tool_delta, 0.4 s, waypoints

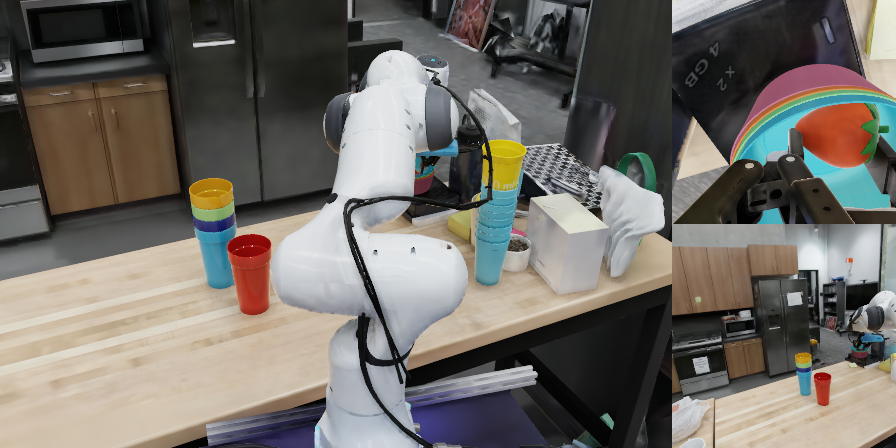R 190 760 1550, -5 95 31, -100 -4 -4, 44. Camera 867, 0 51 86, 100 1 0

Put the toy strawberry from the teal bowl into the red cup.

R522542424500501500459
